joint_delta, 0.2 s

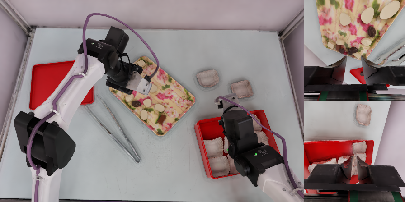R joints 20 78 41 -19 31 -11, 304 -295 84, 63 -31 -71, 16 -84 51, 13. L joints -20 139 128 -70 16 93, 478 112 71, 6 -32 -94, -90 39 -19, 48. Camera 161 0 750, 33 1 -94, 2 -100 0

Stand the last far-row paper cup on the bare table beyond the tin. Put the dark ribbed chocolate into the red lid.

R489505485530487480499 L501500504497503499499
